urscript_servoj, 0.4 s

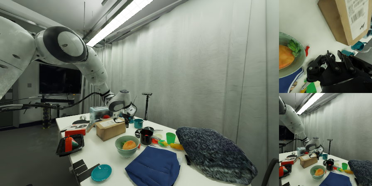R joints 10 24 7 -116 28 163 28, 666 205 129, 34 29 -90, 52 74 43, 41. Camera 178 -393 449, 73 68 -4, 69 -73 3
servoj([0.1781, 0.4244, 0.1180, -2.0234, 0.4822, 2.8388, 0.4912])
rq_move(137)

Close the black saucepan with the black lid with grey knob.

servoj([0.3910, 0.5930, -0.1188, -1.8649, 0.4596, 2.9647, 0.9184])
rq_move(125)
